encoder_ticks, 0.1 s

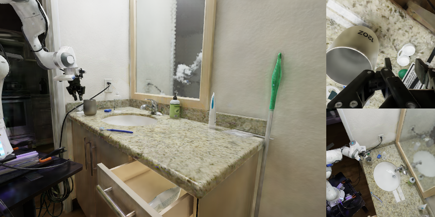R joints 2 4 15 -134 -9 148 13, 535 156 113, 18 -1 -98, -17 99 -4, 42. Camera -271 -842 240, 91 39 -16, 40 -92 2
2076,2098,2214,524,1950,3736,2194,42

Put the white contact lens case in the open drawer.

2118,2126,2194,497,1801,3826,2482,51
